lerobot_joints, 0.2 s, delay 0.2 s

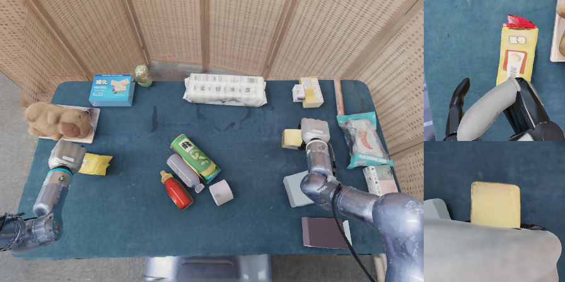R joints 71 -75 -6 -79 10 46 -30, 533 -312 109, -1 27 -96, 100 -4 -2, 53, tips -28 93 118, -49 139 134, -43 84 83, -61 79 76, -73 80 61. L joints -69 -61 25 -105 10 59 53, 400 451 137, -16 26 -95, 98 -3 -17, 84, tips 20 81 133, 31 154 141, 29 76 82, 46 81 73, 59 83 56. Camera 226 -9 858, 36 1 -93, 3 -100 0
{"right_j1.pos": 71.2, "right_j2.pos": -75.5, "right_j3.pos": -5.6, "right_j4.pos": -78.8, "right_j5.pos": 9.5, "right_j6.pos": 45.7, "right_j7.pos": -30.4, "right_grip.pos": 54, "right_thumb_x.pos": -27.6, "right_thumb_y.pos": 93.0, "right_thumb_z.pos": 118.3, "right_index_x.pos": -48.9, "right_index_y.pos": 138.6, "right_index_z.pos": 133.8, "right_middle_x.pos": -43.1, "right_middle_y.pos": 84.2, "right_middle_z.pos": 82.6, "right_ring_x.pos": -60.6, "right_ring_y.pos": 79.2, "right_ring_z.pos": 76.5, "right_little_x.pos": -72.6, "right_little_y.pos": 80.2, "right_little_z.pos": 60.9, "left_j1.pos": -69.1, "left_j2.pos": -61.4, "left_j3.pos": 24.6, "left_j4.pos": -105.0, "left_j5.pos": 10.3, "left_j6.pos": 58.9, "left_j7.pos": 52.8, "left_grip.pos": 85, "left_thumb_x.pos": 19.9, "left_thumb_y.pos": 80.8, "left_thumb_z.pos": 132.8, "left_index_x.pos": 31.5, "left_index_y.pos": 153.8, "left_index_z.pos": 141.3, "left_middle_x.pos": 28.6, "left_middle_y.pos": 75.9, "left_middle_z.pos": 81.9, "left_ring_x.pos": 46.0, "left_ring_y.pos": 81.4, "left_ring_z.pos": 72.8, "left_little_x.pos": 59.2, "left_little_y.pos": 82.8, "left_little_z.pos": 56.0}

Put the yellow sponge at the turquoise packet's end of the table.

{"right_j1.pos": 65.9, "right_j2.pos": -94.5, "right_j3.pos": -6.4, "right_j4.pos": -51.0, "right_j5.pos": 10.1, "right_j6.pos": 39.9, "right_j7.pos": -30.1, "right_grip.pos": 5, "right_thumb_x.pos": -27.7, "right_thumb_y.pos": 93.0, "right_thumb_z.pos": 118.4, "right_index_x.pos": -48.8, "right_index_y.pos": 138.6, "right_index_z.pos": 133.8, "right_middle_x.pos": -43.1, "right_middle_y.pos": 84.2, "right_middle_z.pos": 82.6, "right_ring_x.pos": -60.6, "right_ring_y.pos": 79.2, "right_ring_z.pos": 76.5, "right_little_x.pos": -72.6, "right_little_y.pos": 80.2, "right_little_z.pos": 60.9, "left_j1.pos": -69.1, "left_j2.pos": -61.4, "left_j3.pos": 24.6, "left_j4.pos": -105.0, "left_j5.pos": 10.3, "left_j6.pos": 58.9, "left_j7.pos": 52.8, "left_grip.pos": 89, "left_thumb_x.pos": 19.8, "left_thumb_y.pos": 80.9, "left_thumb_z.pos": 132.7, "left_index_x.pos": 31.6, "left_index_y.pos": 153.4, "left_index_z.pos": 141.4, "left_middle_x.pos": 28.6, "left_middle_y.pos": 75.9, "left_middle_z.pos": 81.9, "left_ring_x.pos": 46.0, "left_ring_y.pos": 81.4, "left_ring_z.pos": 72.8, "left_little_x.pos": 59.2, "left_little_y.pos": 82.8, "left_little_z.pos": 56.0}
